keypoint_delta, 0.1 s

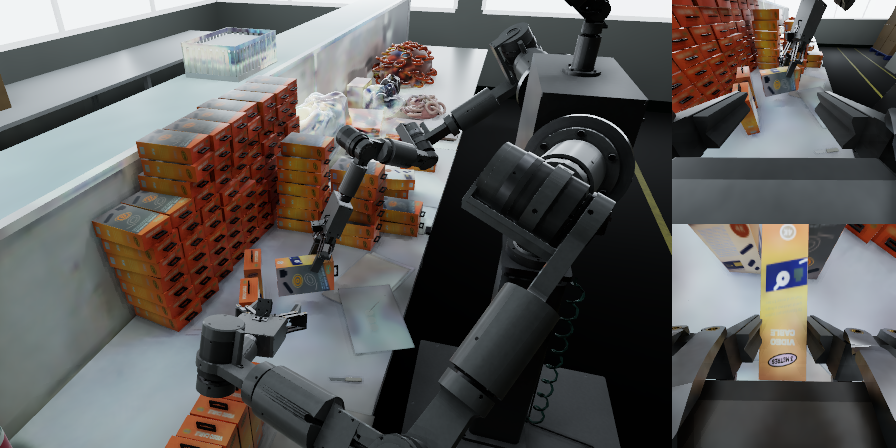R -60 792 1116, -39 91 -10, -18 3 98, 43. L -122 693 809, 15 37 92, 99 0 -16, 72. Camera 942, 0 51 86, 100 0 0

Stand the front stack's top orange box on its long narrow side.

R495534483499501508499499496 L500500500504500500495500501
